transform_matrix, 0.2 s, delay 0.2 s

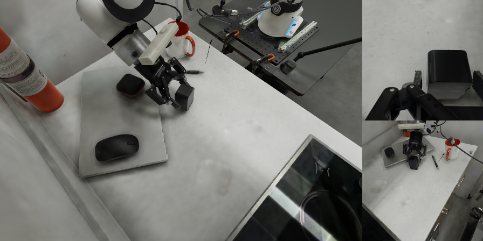R 629 66 42, -27 71 -65, 93 36 1, 68. Camera 861 312 530, -32 -35 -88, -74 67 0
matrix: -0.238 0.933 -0.269 0.629 0.604 0.359 0.712 0.066 0.761 0.007 -0.649 0.042; gripper: 0.068

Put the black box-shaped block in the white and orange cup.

matrix: -0.236 0.932 -0.274 0.633 0.604 0.362 0.710 0.048 0.761 0.002 -0.648 0.083
